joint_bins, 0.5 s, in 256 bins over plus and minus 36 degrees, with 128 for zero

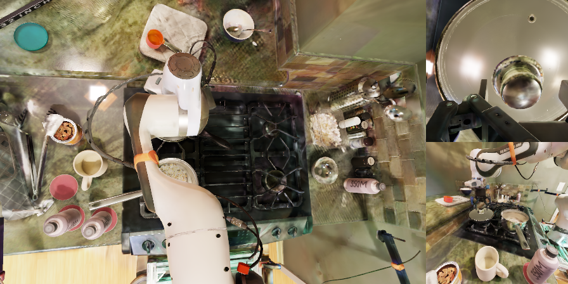R joints 44 30 -38 -87 19 109 -105, 654 171 137, -2 -1 -100, -94 -33 2, 80. Camera 444 216 929, 13 -23 -96, -1 -97 23

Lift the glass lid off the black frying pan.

126 129 130 130 127 126 129 100
